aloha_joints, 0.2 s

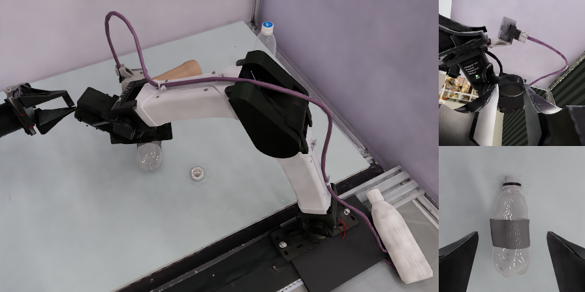R joints 46 116 89 -42 42 58, 373 -43 91, 68 -26 -68, -35 -94 1, 85. L joints -6 114 67 44 78 -113, 395 90 239, 11 -99 0, 42 4 90, 29. Camera -119 -2 700, 50 -25 -83, -44 -90 0
[-0.099, 1.983, 1.172, 0.764, 1.356, -1.970, 0.34, 0.809, 2.025, 1.562, -0.725, 0.728, 1.017, 0.99]

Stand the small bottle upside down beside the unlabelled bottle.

[-0.099, 1.983, 1.172, 0.764, 1.356, -1.970, 0.00, 0.813, 2.083, 1.496, -0.623, 0.736, 1.037, 1.00]
